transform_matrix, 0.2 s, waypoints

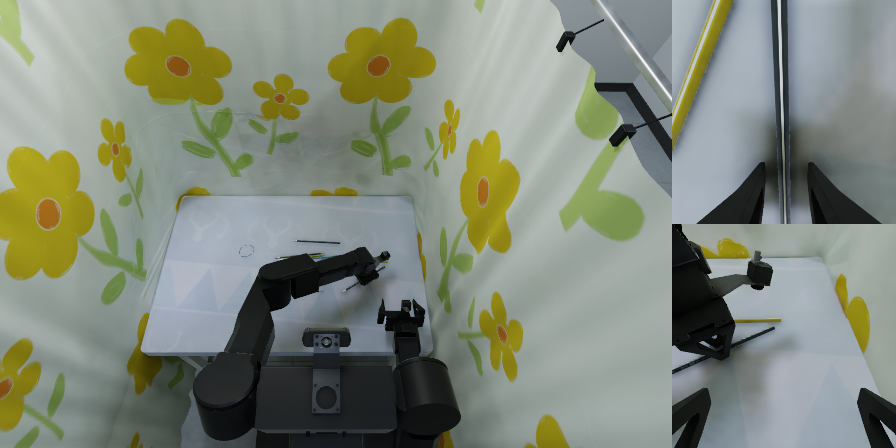R 330 -227 104, 93 0 -35, 0 -100 -1, 99. L 457 -126 13, 3 -8 -100, -86 -51 1, 27. Camera -105 -10 1269, 54 -1 -84, 0 -100 1
right matrix: 0.355 -0.001 0.935 0.330 -0.013 -1.000 0.004 -0.227 0.935 -0.014 -0.355 0.104; gripper: 0.099
left matrix: 0.514 -0.857 0.035 0.457 -0.853 -0.515 -0.084 -0.126 0.090 0.014 -0.996 0.013; gripper: 0.027

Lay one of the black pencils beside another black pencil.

right matrix: 0.355 -0.001 0.935 0.330 -0.015 -1.000 0.005 -0.227 0.935 -0.015 -0.355 0.104
left matrix: 0.515 -0.857 0.036 0.456 -0.853 -0.516 -0.074 -0.123 0.082 0.007 -0.997 0.007; gripper: 0.005
